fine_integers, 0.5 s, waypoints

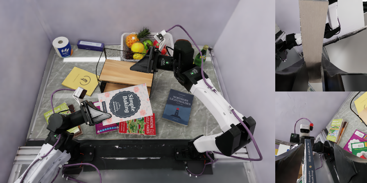R 270 -9 394, 29 95 -11, 57 -27 -78, 61. L 96 103 311, 31 -92 24, -37 12 92, 21. Camera -185 2 969, 51 -2 -86, -1 -100 2
27036,-901,39441,-17080,-3243,-7185,6131,9645,10295,31083,13460,-6,5447,2115

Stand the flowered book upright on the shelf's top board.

28549,-231,43608,-16382,-1993,-7459,6208,11832,14169,39195,9432,1690,8007,0
